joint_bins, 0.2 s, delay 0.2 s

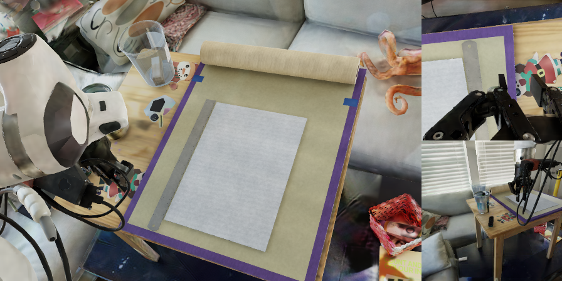R joints 9 -13 12 -124 5 109 39, 440 189 111, -4 3 -100, 33 94 2, 34. Camera 151 -179 724, 51 26 -82, 13 -97 -22

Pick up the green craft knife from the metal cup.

130 145 130 155 127 116 142 99
